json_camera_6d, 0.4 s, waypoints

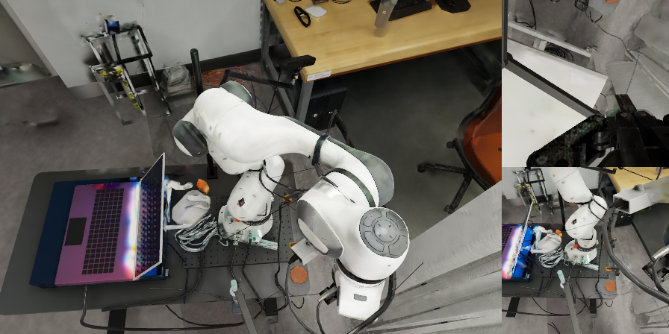R 201 276 740, 4 54 84, 83 -48 27, 1. Camera 1351, 0 -49 -87
{"arm": {"position": [0.201, 0.276, 0.740], "rotation": [-0.552, -0.686, 0.475, 0.833, -0.483, 0.270], "gripper": 0.001}}

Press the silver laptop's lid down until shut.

{"arm": {"position": [0.028, 0.294, 0.746], "rotation": [-0.060, -0.841, 0.538, 0.998, -0.060, 0.018], "gripper": 0.000}}
